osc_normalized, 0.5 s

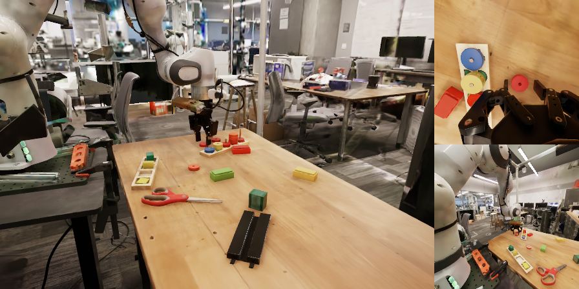R 554 121 19, -1 0 -100, -51 86 1, 50. Camera 329 -934 389, 24 91 -34, 97 -26 0

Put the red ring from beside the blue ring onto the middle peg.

[0.003, -0.005, -0.003, 0.000, 0.000, 0.000, -0.17]
